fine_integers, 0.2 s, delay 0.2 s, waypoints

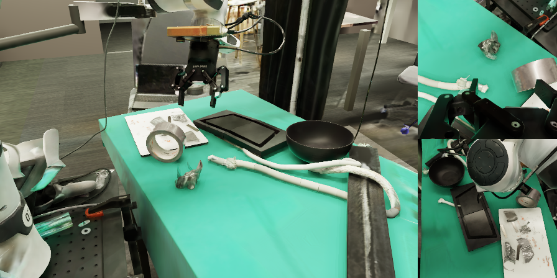R 412 262 144, -27 -56 -78, -82 57 -12, 80. Camera 260 -487 493, 21 84 -50, 97 -24 0
41210,26203,14366,11385,-22897,5409,8022

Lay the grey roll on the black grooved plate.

41041,32134,9808,12966,-20956,5869,8022
